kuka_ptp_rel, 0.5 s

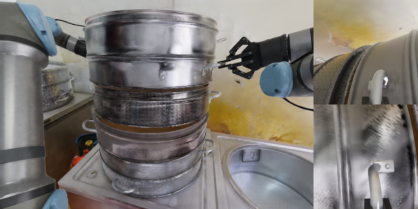R joints -71 -101 -108 2 136 73, 587 -96 496, 38 86 -34, -20 -29 -94, 11. L joints -53 -131 -47 -112 28 38, 799 480 461, 42 -80 -43, -7 -50 87, 12. Camera 9 -24 581, 88 25 -40, 27 -96 0

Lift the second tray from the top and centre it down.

R: PTP_REL {A1 -0.11, A2 -0.93, A3 -0.83, A4 1.72, A5 0.10, A6 -0.08}
R: GRIP(0.0)
L: PTP_REL {A1 -0.01, A2 -0.02, A3 -1.73, A4 1.82, A5 -0.02, A6 -0.03}
L: GRIP(0.0)
